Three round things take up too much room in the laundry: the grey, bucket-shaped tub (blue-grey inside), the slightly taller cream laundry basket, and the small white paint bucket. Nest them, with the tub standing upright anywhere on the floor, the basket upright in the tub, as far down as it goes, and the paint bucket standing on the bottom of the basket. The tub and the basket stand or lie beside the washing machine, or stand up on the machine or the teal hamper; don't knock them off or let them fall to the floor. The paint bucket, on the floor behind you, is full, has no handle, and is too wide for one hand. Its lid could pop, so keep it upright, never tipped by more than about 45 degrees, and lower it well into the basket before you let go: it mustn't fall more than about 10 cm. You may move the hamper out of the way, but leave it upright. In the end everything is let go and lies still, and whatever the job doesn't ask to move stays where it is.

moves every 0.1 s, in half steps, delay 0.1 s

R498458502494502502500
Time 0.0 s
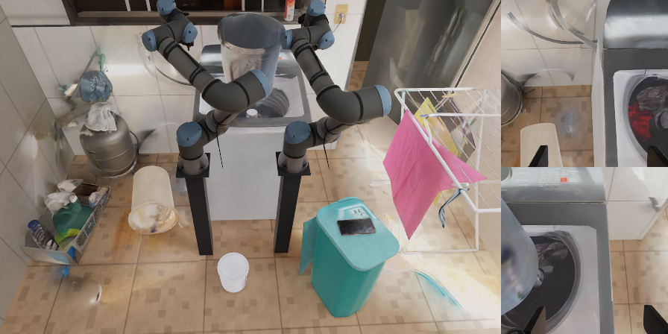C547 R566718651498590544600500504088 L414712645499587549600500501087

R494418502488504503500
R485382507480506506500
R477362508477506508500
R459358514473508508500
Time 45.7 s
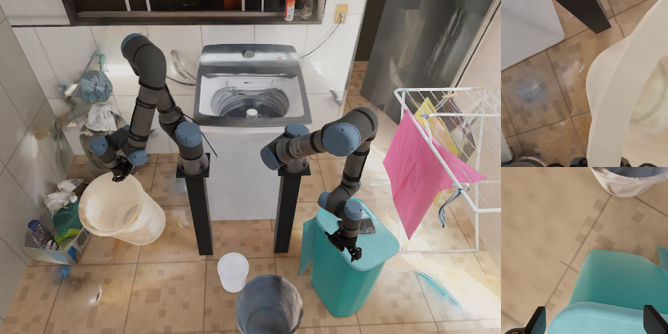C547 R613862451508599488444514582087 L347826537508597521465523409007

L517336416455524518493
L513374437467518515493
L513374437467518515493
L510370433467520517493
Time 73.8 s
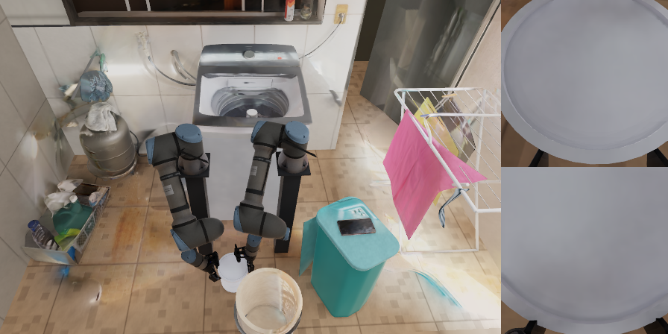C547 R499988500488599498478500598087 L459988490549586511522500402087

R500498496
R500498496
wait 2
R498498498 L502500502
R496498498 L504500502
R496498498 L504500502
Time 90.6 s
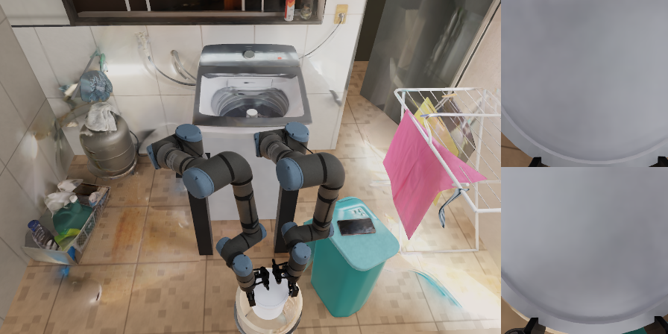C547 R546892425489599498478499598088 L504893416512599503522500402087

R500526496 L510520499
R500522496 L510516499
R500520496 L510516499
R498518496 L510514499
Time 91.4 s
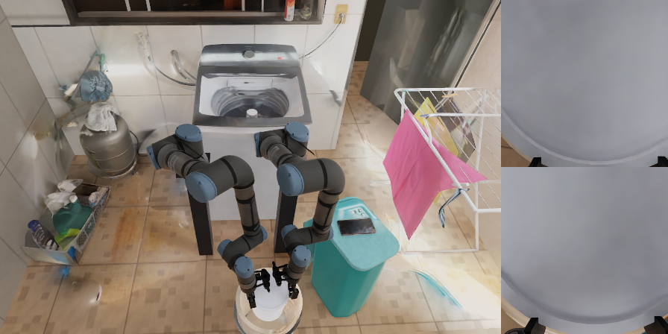C547 R546896425489599498478499598088 L505897415511599502521500402087

R496512496 L508508499
R496512498 L508506499
R496512498 L508506499
R496512498 L508506499
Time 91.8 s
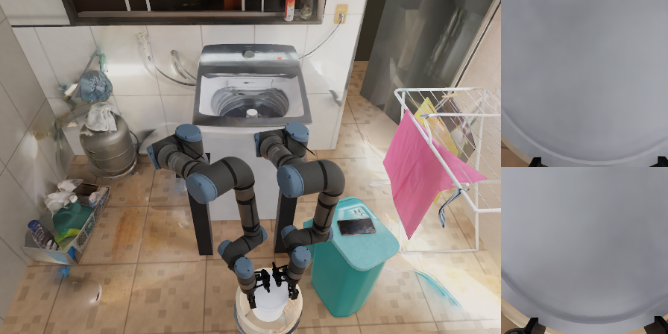C547 R546898425489599498478499598088 L505898415511599502521500402087

R496510498 L508506499
R496510498 L508506499
R496510498 L508506499
R496510498 L508506499
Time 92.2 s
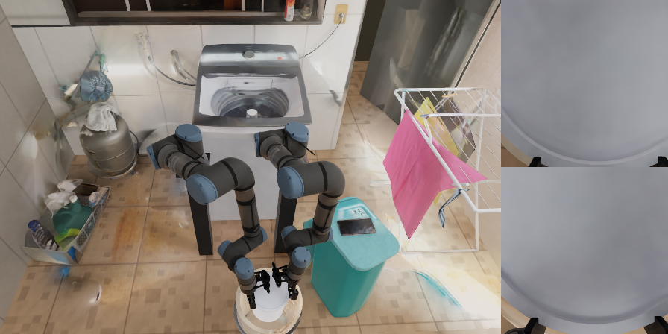C547 R546899425489599498478499598088 L505899415511599502521500402087

R496512498 L508506499
R496512498 L508506499
R496510498 L508504499
R496508498 L508502499
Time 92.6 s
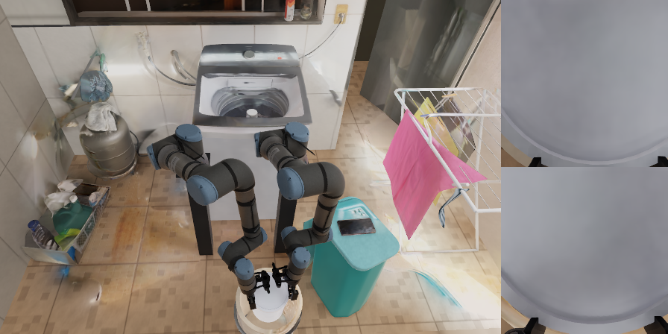C547 R546900425489599498478499598088 L505900415511599502521500402087

R496504498 L508500499
R496504498 L508498499
R496502498 L508498499
R496502498 L508496499
R496502498 L508496499
R496502498 L508496499
R498514496 L510508497
R499526494 L512520497
R499538492 L512532495
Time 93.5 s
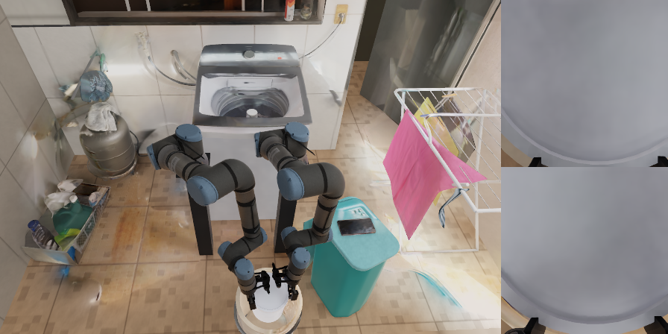C547 R546901425489599498478499598088 L505901415510599502521500402087

R501544492 L513540493
R501548490 L513544493
R499540492 L513534493
R498540494 L512534495
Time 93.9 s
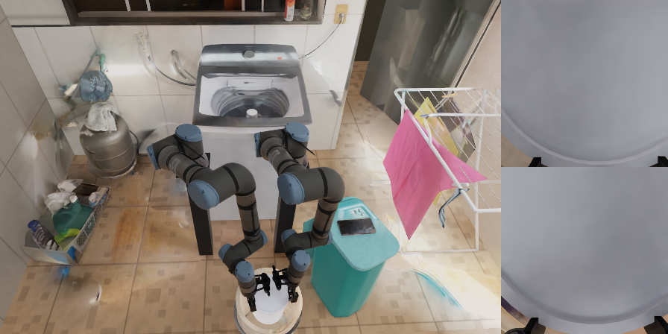C547 R547906424489599498478499598088 L505906415510599502521500402087

R498542496 L510536497
R496546496 L510540497
R496548496 L510542499
R496550498 L510544499
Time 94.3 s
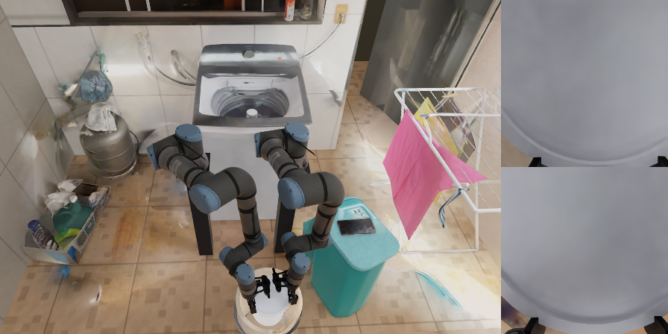C547 R547910424489599498478499598088 L506911414510599502521500402087

R496552498 L510546499
R496546498 L510540499
R496546498 L510542499
R496548498 L510542499
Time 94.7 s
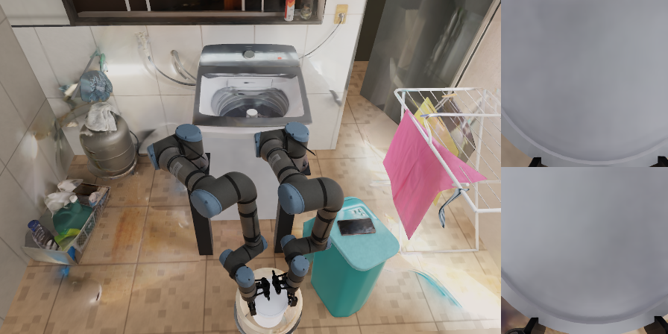C547 R547916424489599498478499598088 L506917414510599502521500402087

R496550498 L510544499
R496550498 L508544499
R496552498 L508546499
R496552498 L508546499
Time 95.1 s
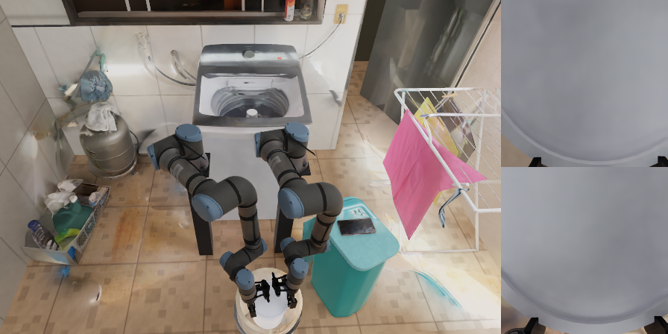C547 R547922424489599498478499598088 L506922414510599502521500402087

R496546498 L508542499
R496546498 L508542499
R496548498 L508542499
R496550500 L508544499
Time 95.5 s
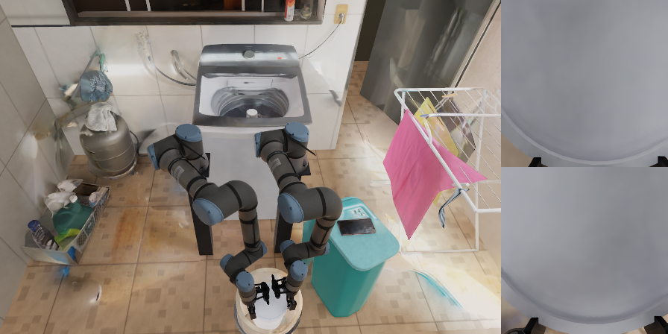C547 R547927424489599498478499598088 L506928414510599502521500402087

R496550500 L508544501
R496552500 L508546501
R496552500 L508546499
R496546498 L508542499
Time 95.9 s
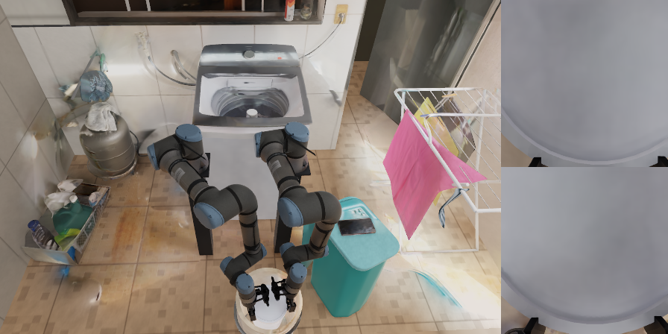C547 R547933424489599498478499598088 L506934414510599502521500402087

R496546498 L508542499
R496548498 L508542499
R496550498 L508544499
R496550500 L508546499
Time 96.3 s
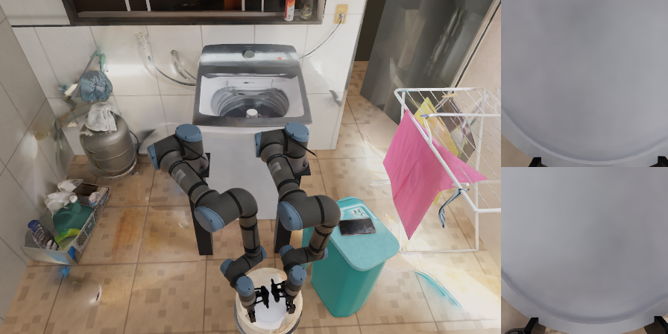C547 R547938424489599498478499598088 L506939414510599502521500402087

R496552500 L508546499
R496552500 L508546499
R496546500 L508542499
R496548500 L508542501
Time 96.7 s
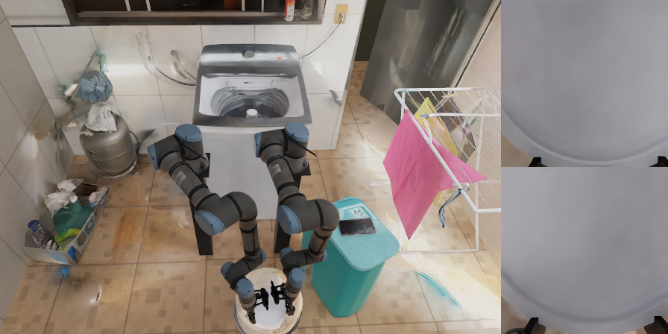C547 R547944424489599498478499598088 L506945414511599502521500402087

R496548500 L508542501
R496550500 L508544501
R496550500 L508546501
R496552500 L508546501
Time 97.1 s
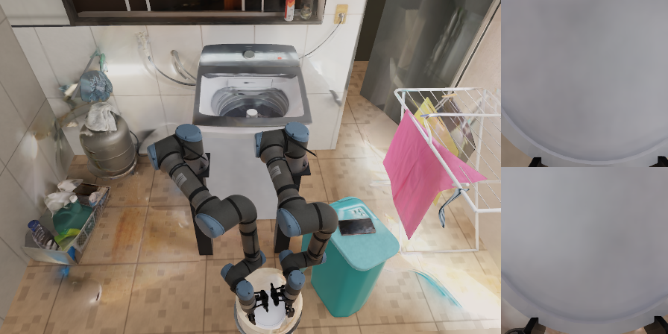C547 R547950424489599498478500598088 L506950414511599502521500402087

R496552500 L508546501
R496548500 L508542501
R496544500 L508540501
R496542500 L508536501
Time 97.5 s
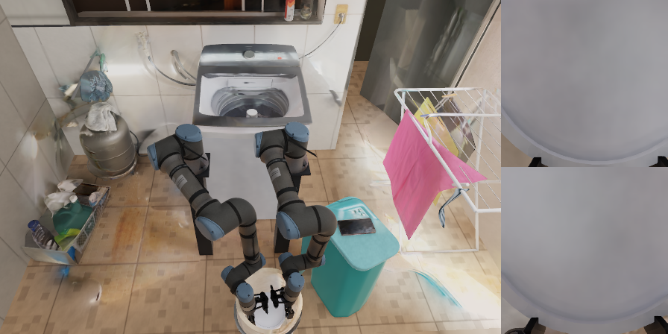C547 R547955424489599498478499598088 L506956414511599502521500402087

R496538500 L508534501
R496536500 L508532501
R496534500 L508530501
R496530500 L508526501
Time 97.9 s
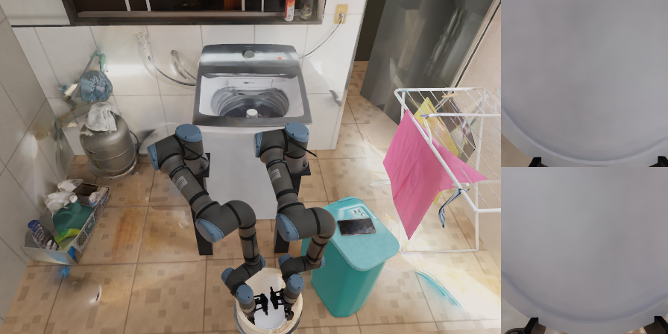C547 R547960424489599498478499598088 L506960414511599502521500402087

R496528500 L506524501
R496526500 L506520501
R496524500 L506518501
R496522500 L506516501
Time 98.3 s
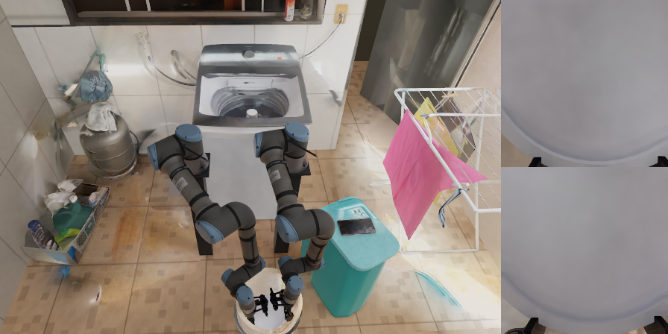C547 R547963424489599498478499598088 L506963414511599502521500402087

R496520500 L506516501
R496518500 L506514501
R496516500 L508512501
R496514500 L506510501
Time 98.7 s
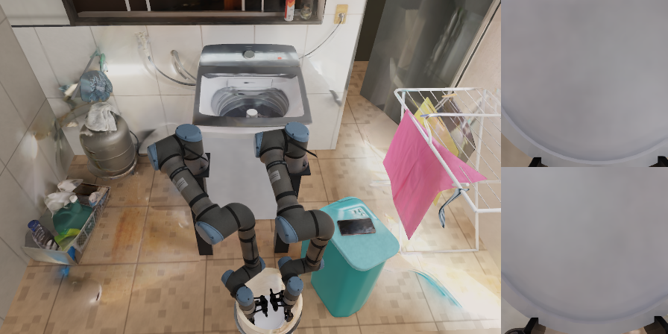C547 R547965424489599498478499598088 L506965414511599502521500402087

R496512500 L506510501
R496512500 L506508501
R496512500 L506508501
R496510500 L506506501
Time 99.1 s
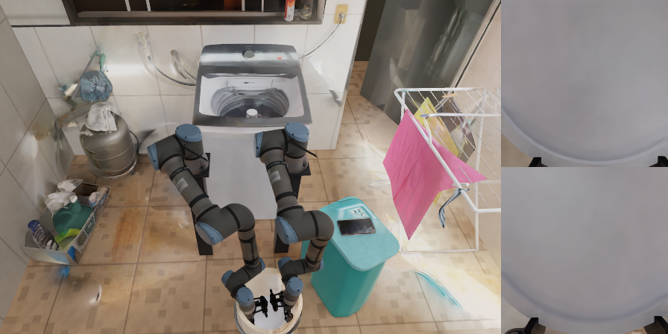C547 R547966424489599498478499598088 L506966414511599502521500402087

R496510500 L506506501
R496510502 L506506501
R496510502 L506506499
R496510502 L506506499
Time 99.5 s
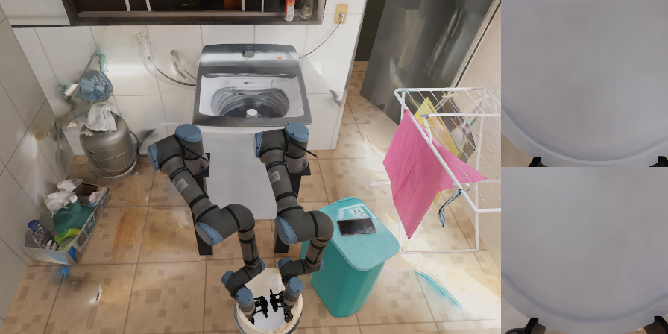C547 R547967424489599498478499598088 L506967414511599502521500402087

R498508500 L506504499
R498508500 L504504500
R498508502500500500500 L504504500500498500500
R498508502 L504504500
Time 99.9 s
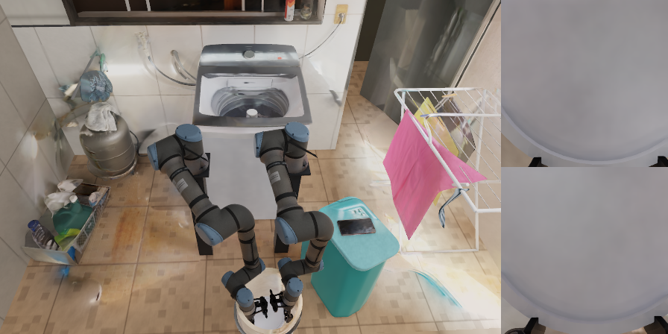C547 R547967424489599498478500598088 L506968414511599502521500402087

R500506502
R500506502 L502500500
R500504502
R500504502
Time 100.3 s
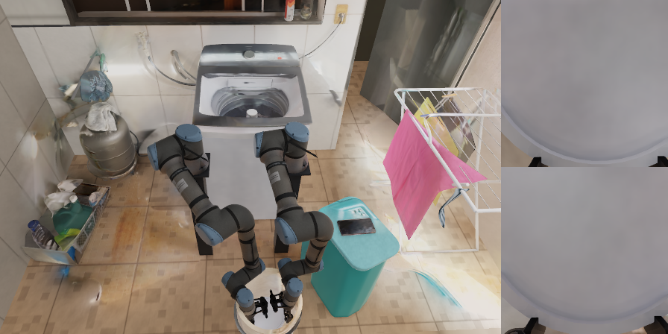C547 R547968424489599498478500598088 L506968414510599502522500402087

R500504502
R500504502
R500504502
R500504502
R500504502
R500504504
R500504502
R500502502
R502500504500500498500 L498496498500500502500
R506498505 L494494497
R508490505 L492486497
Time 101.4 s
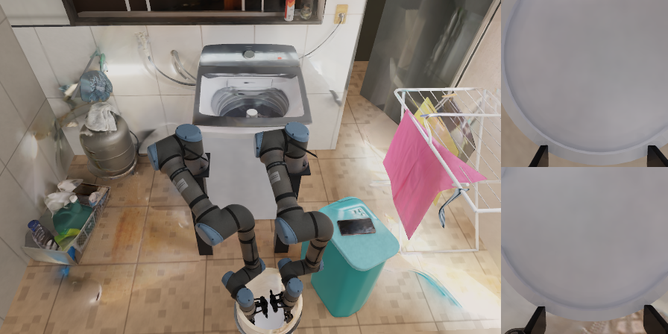C547 R547968424489599498478500598087 L506968415510599502522500402087

R508484505 L494480495
R510454501 L493450493
R510426501 L491424493
R510390501 L493386493
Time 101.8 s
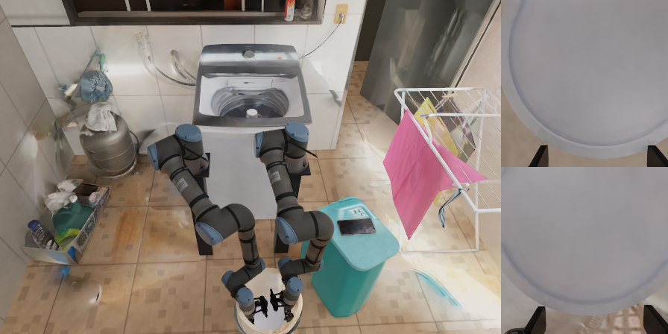C547 R548965424490599498478500598087 L505965415509600503522500402087

R508362501 L493358493
R508342499 L494338495
R506330499 L496326494
R506324501 L494320497
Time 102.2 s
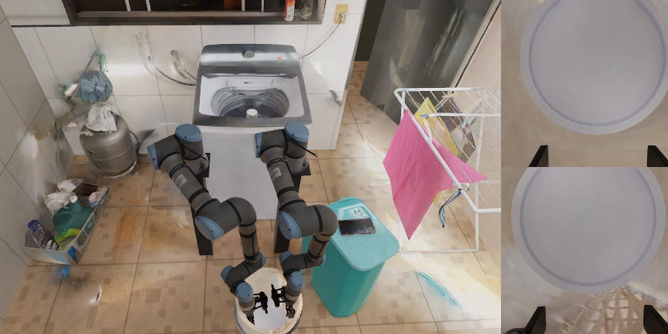C547 R548948424490599498478500598087 L504948414509600502522500402087

R506320501 L496318496
R506320501 L494316497
R504362502 L496360496
R504362504 L494360497
